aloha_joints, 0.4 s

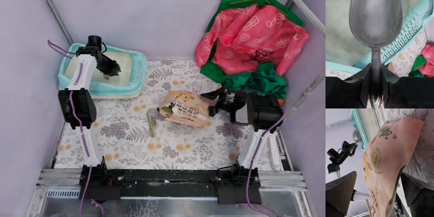R joints -6 117 38 53 -55 80, 388 -184 76, 60 76 -25, -31 -7 -95, 84. L joints 2 121 115 -56 11 -55, 500 269 183, 48 -14 -87, 69 -55 47, 18. Camera -177 7 959, 51 2 -86, 1 -100 -2
[0.041, 2.106, 2.003, -0.980, 0.185, -0.958, 0.21, -0.107, 2.048, 0.666, 0.927, -0.954, 1.400, 0.96]

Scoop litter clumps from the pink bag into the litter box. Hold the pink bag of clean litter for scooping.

[-0.122, 2.022, 1.908, -0.857, -0.131, -0.734, 0.00, -0.107, 2.029, 0.681, 0.767, -0.910, 1.303, 0.97]
